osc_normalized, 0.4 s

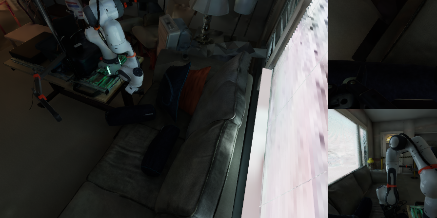R 255 -113 357, -30 14 -94, 81 56 -17, 88. Camera 914 -950 1449, -27 58 -77, 91 42 0

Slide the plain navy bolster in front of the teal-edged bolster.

[-0.003, 0.001, -0.002, 0.008, 0.000, -0.002, -1.00]
